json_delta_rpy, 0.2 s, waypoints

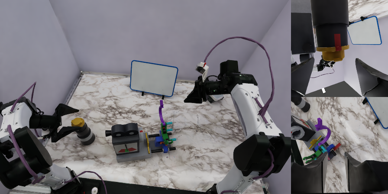R 385 -171 269, 25 83 -50, 84 -44 -30, 35. L 247 334 198, 37 -63 -69, 89 44 7, 86. Camera -77 5 810, 63 4 -78, 9 -100 3

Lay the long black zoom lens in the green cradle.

{"left": {"position": {"x": -1.3, "y": -1.3, "z": -10.4}, "rotation": {"roll": -4.3, "pitch": 1.5, "yaw": 1.9}}}
